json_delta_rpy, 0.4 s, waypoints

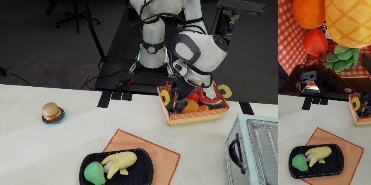R 347 103 69, -3 -38 -93, 99 13 -8, 70. Camera 1005 44 762, -72 -8 -69, -12 99 0

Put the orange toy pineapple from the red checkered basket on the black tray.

{"arm": {"position": {"x": 1.1, "y": -0.5, "z": -4.9}, "rotation": {"roll": 0.1, "pitch": -0.1, "yaw": 0.0}}}
